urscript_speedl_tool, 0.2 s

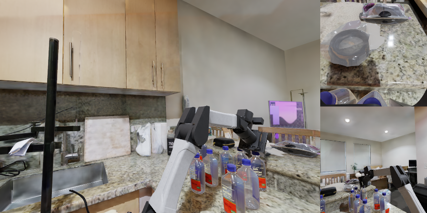R 467 215 644, 72 55 43, 52 0 -86, 59. Camera 376, 0 -6 100, 100 3 0

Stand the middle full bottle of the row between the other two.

speedl(in_tool([-0.001, 0.001, -0.004, 0.00, 0.00, 0.00]), a=5)
rq_move(54)
